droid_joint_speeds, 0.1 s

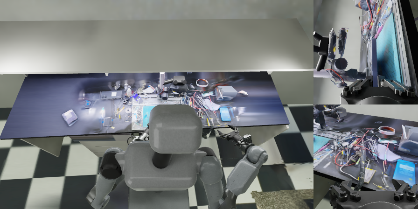R joints 83 -73 -85 116 5 -29 -79, 296 -452 97, 75 31 -58, 39 -92 2, 89. L joints 85 -67 -2 -116 79 7 5, 401 13 35, 85 -47 -22, -25 0 -97, 12. Camera -167 16 1283, 48 0 -87, -1 -100 0

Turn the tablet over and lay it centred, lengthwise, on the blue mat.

[0.00, 0.00, 0.00, 0.00, 0.00, 0.00, 0.00, 0.00, -0.01, -0.01, 0.00, 0.07, -0.01, -0.02, -0.07, 1.00]
